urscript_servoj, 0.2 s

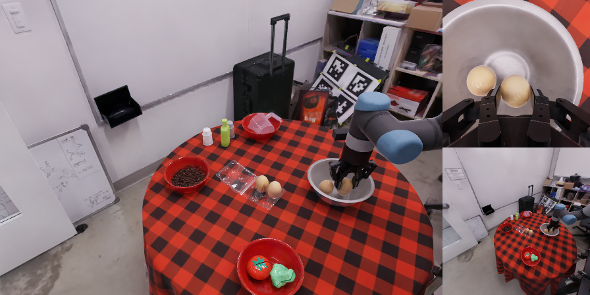R joints -214 -56 119 -153 -90 5, 501 -178 65, 0 0 -100, -63 -78 0, 40. Camera 266 503 712, 61 -49 -62, -65 -76 -4
servoj([-3.7401, -0.9845, 2.0810, -2.6663, -1.5697, 0.0801])
rq_move(135)

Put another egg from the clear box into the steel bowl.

servoj([-3.7418, -0.9583, 2.0817, -2.6935, -1.5700, 0.0782])
rq_move(81)
